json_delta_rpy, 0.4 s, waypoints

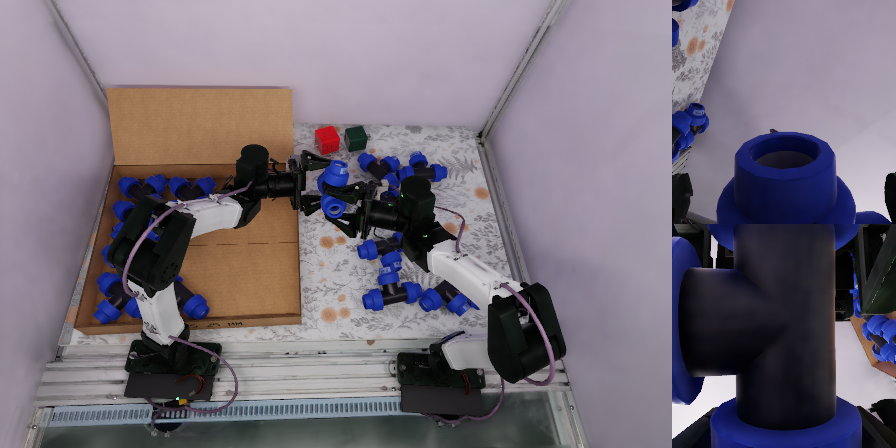R 283 -24 259, 25 96 -15, -43 -3 -90, 56. L 371 -17 219, 24 -96 -11, 42 0 91, 93. Camera -182 3 989, 50 -5 -87, 3 -100 7

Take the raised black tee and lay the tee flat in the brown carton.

{"right": {"position": {"x": 0.1, "y": 0.1, "z": -0.4}, "rotation": {"roll": 0.0, "pitch": -0.1, "yaw": -0.3}, "grip": 0.43}, "left": {"position": {"x": -0.1, "y": 0.0, "z": 0.1}, "rotation": {"roll": 0.0, "pitch": 0.1, "yaw": 0.0}, "grip": 0.56}}
